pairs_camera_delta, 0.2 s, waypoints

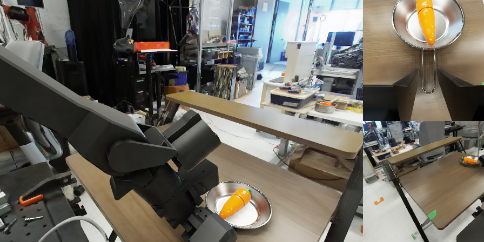R 30 193 386, 42 68 60, 58 30 -75, 30. Camera 349, 0 -93 -37

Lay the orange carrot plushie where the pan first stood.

position x=+0 y=-2 z=-1 rotation rx=-0.5 ry=+0.2 rz=+0.0 grip=+14
